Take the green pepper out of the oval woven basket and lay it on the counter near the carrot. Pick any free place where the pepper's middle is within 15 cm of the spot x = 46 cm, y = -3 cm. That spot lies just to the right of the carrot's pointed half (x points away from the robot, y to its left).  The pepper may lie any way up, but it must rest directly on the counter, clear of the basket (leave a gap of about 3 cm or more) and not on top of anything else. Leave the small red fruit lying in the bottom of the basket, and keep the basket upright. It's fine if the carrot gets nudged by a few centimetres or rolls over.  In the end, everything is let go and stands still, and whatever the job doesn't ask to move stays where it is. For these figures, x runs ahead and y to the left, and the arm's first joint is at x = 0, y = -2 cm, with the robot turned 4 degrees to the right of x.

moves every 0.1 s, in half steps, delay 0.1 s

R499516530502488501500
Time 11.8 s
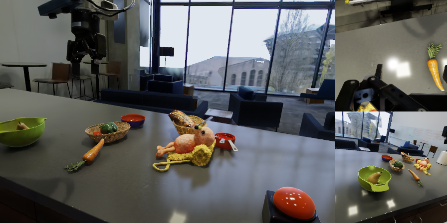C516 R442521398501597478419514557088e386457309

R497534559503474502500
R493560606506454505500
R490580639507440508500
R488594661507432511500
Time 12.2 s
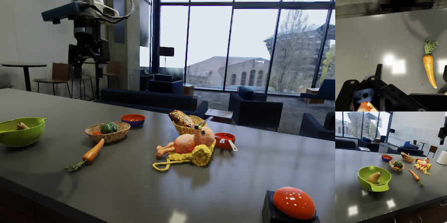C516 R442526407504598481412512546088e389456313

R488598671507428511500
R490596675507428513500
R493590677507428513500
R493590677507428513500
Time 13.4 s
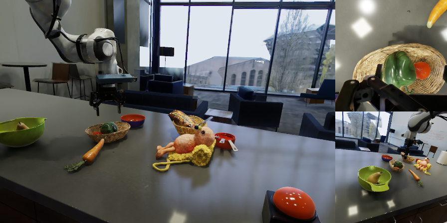C516 R438572471503600497414501448088e409463363

R497528559505476507500
R499510540505486504500
R498498529505492504500
R498492522505496504500
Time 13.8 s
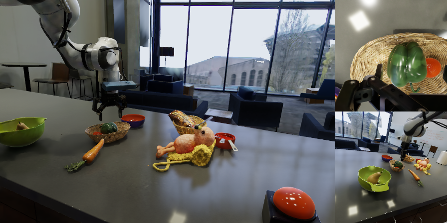C516 R438578477501600498421500439088e411467370

R499490517505496504500
R499490514
R499492514
R500494513
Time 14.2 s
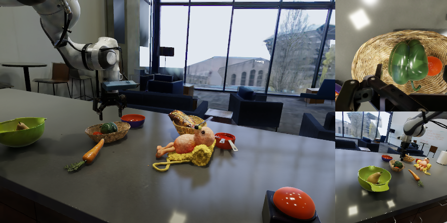C516 R437577479501600499422500438088e412467371

R501496508
R502500504
hold
hold
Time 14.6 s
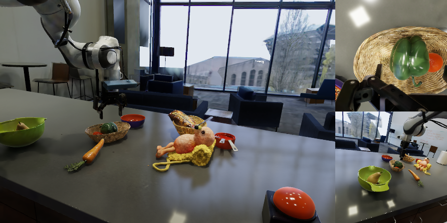C516 R437577480500600500422500437088e412467371

hold
hold
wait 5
R496514499500494500500
R490528500500488500500
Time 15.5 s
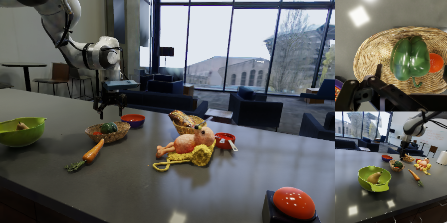C516 R437577480500600500422500437088e412468371

R487548500498488499500
R487562497498490499500
R492566494498492499500
R497562490
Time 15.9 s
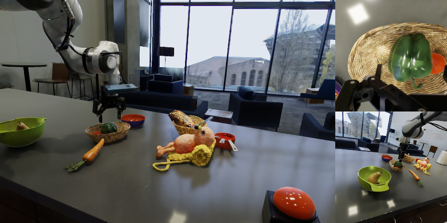C516 R435582481499600500425499434088e413469373

R500550490
R503540490
R503530490
R503522487
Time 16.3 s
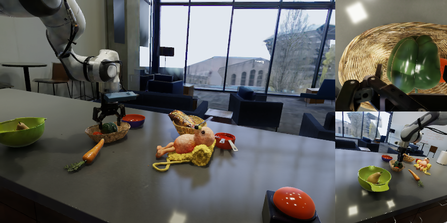C516 R435590481498600500426498433088e414471376

R503514487
R503508487
R503504487
R503504487
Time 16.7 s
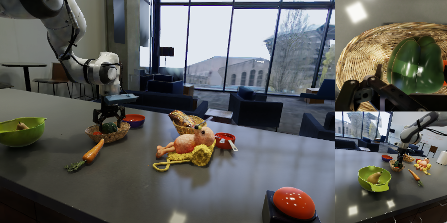C516 R435592482498600500426498433088e414472377

R503504487
R503502487
R503500490
R502496491
R499494494
